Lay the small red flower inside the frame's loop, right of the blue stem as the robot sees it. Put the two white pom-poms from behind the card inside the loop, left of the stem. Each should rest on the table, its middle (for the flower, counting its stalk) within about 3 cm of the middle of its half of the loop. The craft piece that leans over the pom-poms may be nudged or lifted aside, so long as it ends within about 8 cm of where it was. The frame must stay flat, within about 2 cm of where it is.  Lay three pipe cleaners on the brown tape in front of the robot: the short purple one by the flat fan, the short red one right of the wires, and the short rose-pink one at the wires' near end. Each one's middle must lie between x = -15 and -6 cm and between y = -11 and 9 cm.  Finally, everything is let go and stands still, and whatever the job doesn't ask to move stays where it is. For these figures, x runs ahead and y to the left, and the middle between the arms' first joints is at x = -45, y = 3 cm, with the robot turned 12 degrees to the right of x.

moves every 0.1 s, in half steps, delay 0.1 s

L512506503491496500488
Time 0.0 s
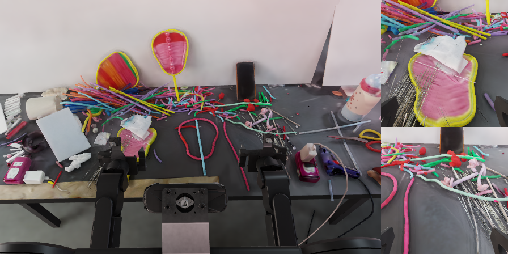C550 R551666369498536593600500502099e564677253 L441666369502537593600500498099e429678253

R496496500 L524514504479494498488
R496496500 L547508512473492495475
R496496500 L561506518469492494482
R496498500 L566510519468492493473
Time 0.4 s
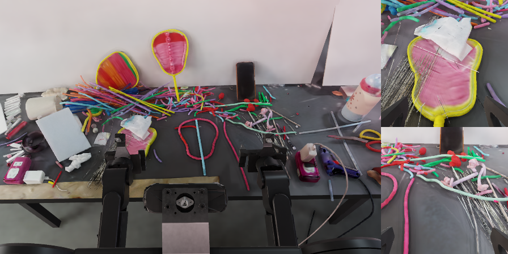C550 R551666369498536593600500502099e564677253 L444670369496553584600501505072e434678258

R496498500 L561516518467490495482e537496571
L562520516466492493473e529492573
L561518518466494498483
L547514516474494496483
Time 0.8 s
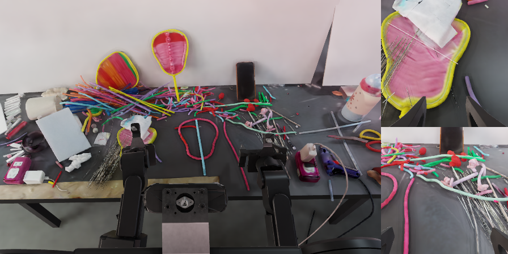C550 R551666369498536593600500502099e564677253 L453673370490573567599501513035e441677271

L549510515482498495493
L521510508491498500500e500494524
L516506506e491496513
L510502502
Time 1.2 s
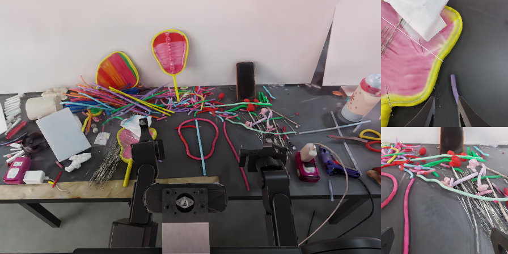C550 R551666369498536593600500502099e564677253 L459675372490580559599500517023e447676278

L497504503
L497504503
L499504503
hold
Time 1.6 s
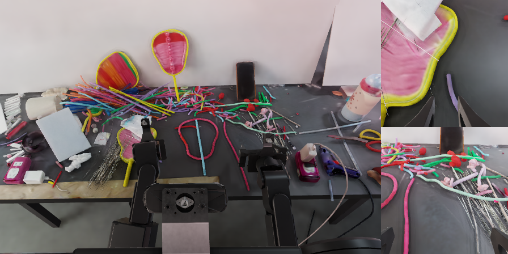C550 R551666369498536593600500502099e564677253 L460675372490581558599500516023e446676278

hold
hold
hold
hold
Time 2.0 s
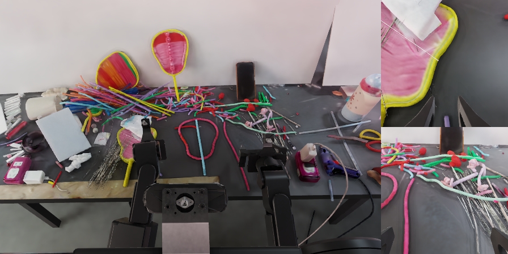C550 R551666369498536593600500502099e564677253 L460675372490581558599500516023e446676278

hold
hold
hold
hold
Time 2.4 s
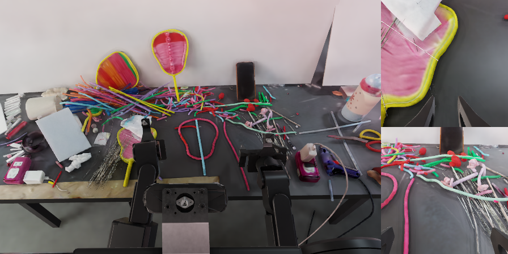C550 R551666369498536593600500502099e564677253 L460675372490581558599500516023e446676278

L504500476500496500500
L510500454500492500500
L516498429500490500500
L526506411497490497500e519514432
L531500422499492494500e519510441
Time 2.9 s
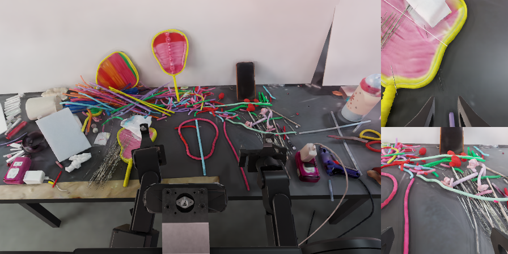C550 R551666369498536593600500502099e564677253 L459676364485581557597502522023e447677273

L523494439504494498500
L512494464502494499500
L517500479
L507496492
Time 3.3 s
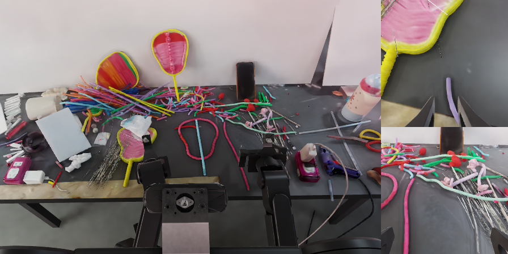C550 R551666369498536593600500502099e564677253 L462676355483581557597502525023e448678265

L505496491
L506496493
L506498493
L506500493
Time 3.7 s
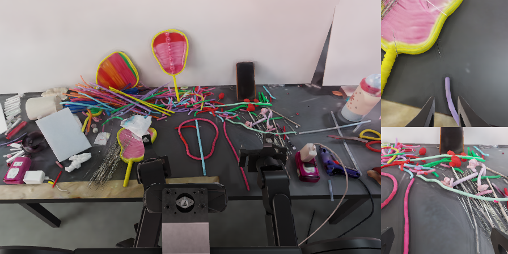C550 R551666369498536593600500502099e564677253 L463675355484580557597501526023e449678265

L501502493
L500502496
hold
hold
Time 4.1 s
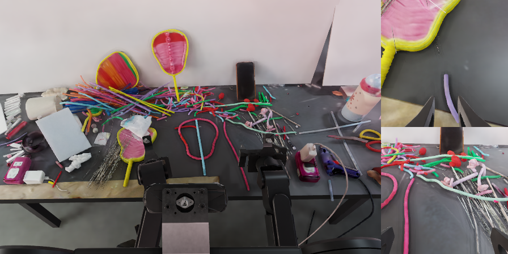C550 R551666369498536593600500502099e564677253 L463675354484581557597501526023e450678264

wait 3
L499504503503500501500
L499510507504498500500
L501514506503498501500
L504518505503500501500
L504522505e479500503
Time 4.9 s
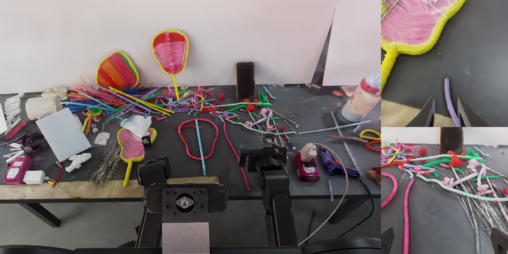C550 R551666369498536593600500502099e564677253 L462675356482578560596500527023e450679264

L504524500498500501500e474500505
L502522505
L492524506
L495524502
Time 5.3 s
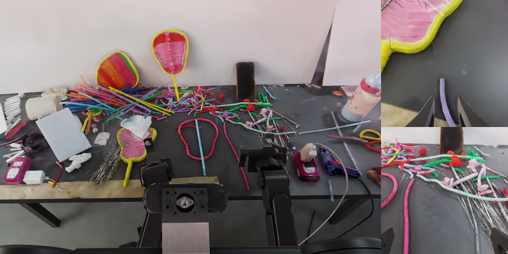C550 R551666369498536593600500502099e564677253 L464677356483577562596499529023e449679264

L494524501
L493528499e465500505
L493528499e461500507
L492526501498504505500
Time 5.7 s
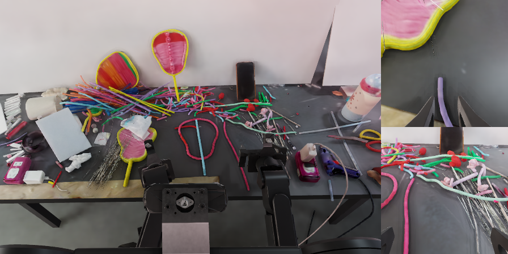C550 R551666369498536593600500502099e564677253 L464680356483577561596498529023e447679263

L496522502
L497524499
L495528498
L495528498e470498507
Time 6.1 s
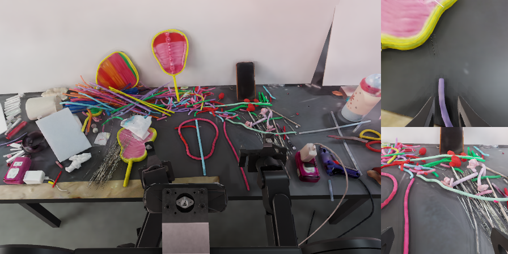C550 R551666369498536593600500502099e564677253 L464682356483576562596498528023e445679263

L495526498e467498509
L492524501496504506500
L491526504
L500500500500500500500
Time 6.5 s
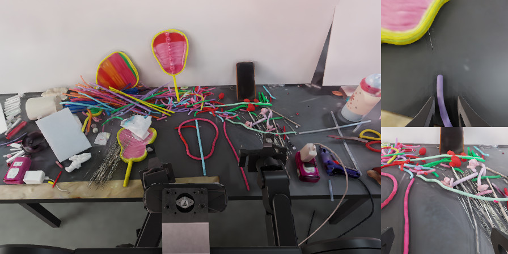C550 R551666369498536593600500502099e564677253 L465684356483576563596498528023e443679263

L500500500
hold
L497502503
L497504503
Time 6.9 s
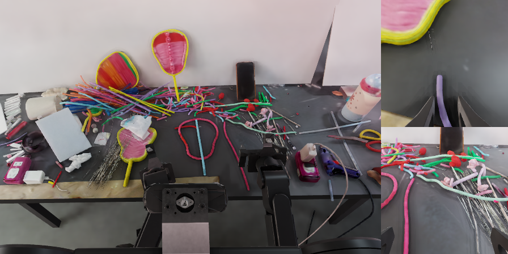C550 R551666369498536593600500502099e564677253 L465684356483576563596497529023e443679263

L497508503
L499508503501502502492
L498508501500500500492
L498508501498500501489
L497508499498502501493e478498510
